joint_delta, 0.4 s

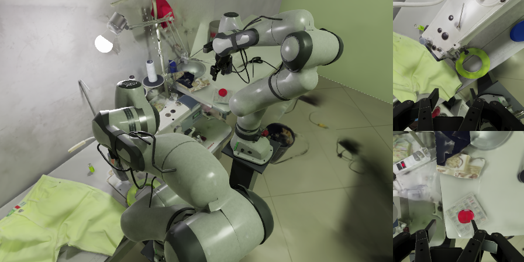R joints -15 -42 -21 -164 -13 129 -16, 283 -481 225, 12 0 -99, -14 -99 -2, 68. L joints -16 -57 -13 -165 2 108 20, 242 227 271, 7 20 -98, -70 -69 -19, 62. Camera -279 510 1064, 39 -53 -75, -81 -58 0

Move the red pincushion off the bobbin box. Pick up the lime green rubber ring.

R480615464515471547479500 L433588432498483499512501
